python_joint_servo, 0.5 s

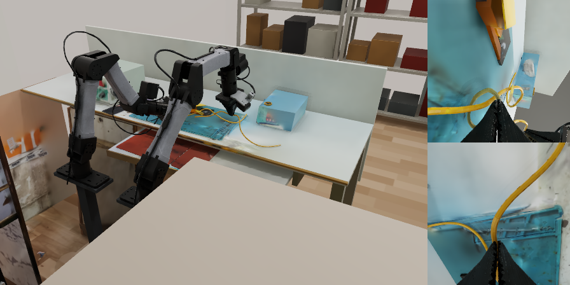R joints -3 134 135 -82 0 98, 487 -176 134, 16 0 -99, -97 20 -16, 4. L joints -7 107 44 40 20 -82, 466 37 94, 82 -45 -36, 32 -16 93, 2. Camera -669 -777 724, 75 44 -49, 51 -86 0
right.servo_j([-0.061, 2.347, 2.361, -1.423, 0.000, 1.705])
right.gripper.move(0.004)
left.servo_j([-0.114, 1.866, 0.770, 0.702, 0.350, -1.432])
left.gripper.move(0.002)

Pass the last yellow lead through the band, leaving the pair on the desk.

right.servo_j([-0.039, 2.407, 2.358, -1.406, 0.002, 1.731])
right.gripper.move(0.000)
left.gripper.move(0.000)
